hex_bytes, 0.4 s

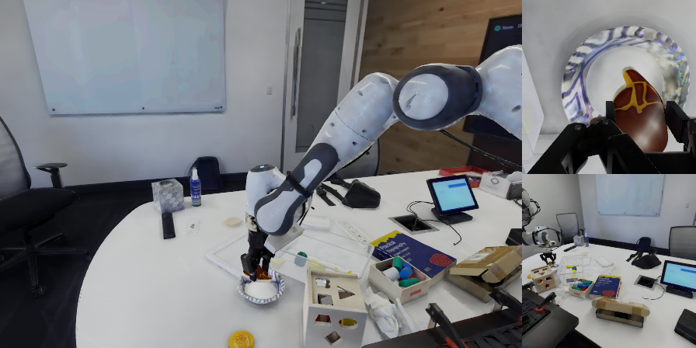R 12 598 737, 0 100 0, -66 0 -75, 52. Camera 681, 1 35 94, 100 -3 0

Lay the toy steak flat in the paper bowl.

8077AE8917F48137B1DB2
